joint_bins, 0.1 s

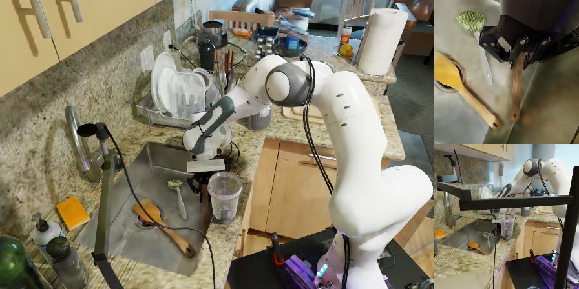R joints 6 46 19 -106 1 129 36, 463 273 39, -41 10 -90, -26 -96 1, 27. Camera -304 493 961, 73 -26 -63, -33 -94 0

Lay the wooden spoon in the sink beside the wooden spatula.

128 128 128 128 128 128 128 1
